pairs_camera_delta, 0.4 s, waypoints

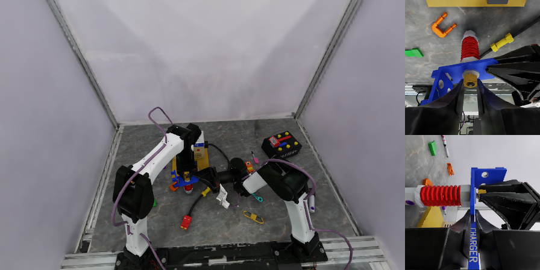R -27 188 853, -97 20 -15, -1 -64 -77, 6. L -68 180 829, 1 63 78, 100 -7 4, 22. Camera 893, -2 -66 -76

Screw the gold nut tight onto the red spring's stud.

R: position x=+0 y=+0 z=+0 grip=-6 | L: position x=+3 y=+2 z=+0 rotation rx=+0.7 ry=+24.0 rz=+31.5 grip=-22
